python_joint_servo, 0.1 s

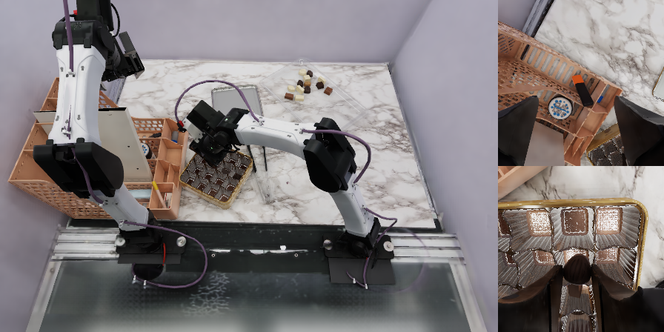R joints 60 125 104 -40 -1 -4, 255 137 69, 21 44 -87, 89 -45 -1, 30. L joints 4 94 110 -68 -16 -20, 373 377 293, 55 33 -77, 52 -86 0, 86. Camera -189 15 839, 48 1 -88, 2 -100 0
right.servo_j([1.053, 2.181, 1.814, -0.695, -0.023, -0.065])
right.gripper.move(0.030)
left.servo_j([0.074, 1.648, 1.917, -1.187, -0.279, -0.352])
left.gripper.move(0.086)

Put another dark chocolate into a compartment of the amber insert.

right.servo_j([1.053, 2.180, 1.797, -0.669, -0.017, -0.063])
right.gripper.move(0.000)
